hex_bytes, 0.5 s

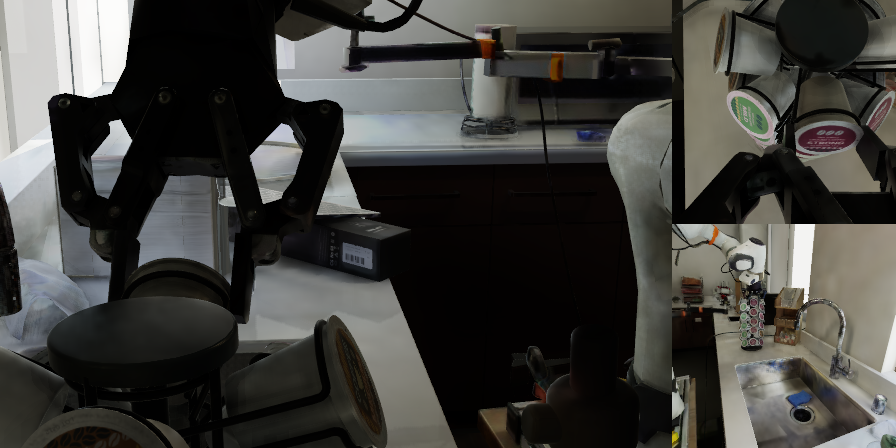R -69 142 381, -4 83 -56, -100 -1 4, 49. Camera 463, 0 27 96, 100 0 0

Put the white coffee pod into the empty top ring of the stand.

7F78157F17ED806804407
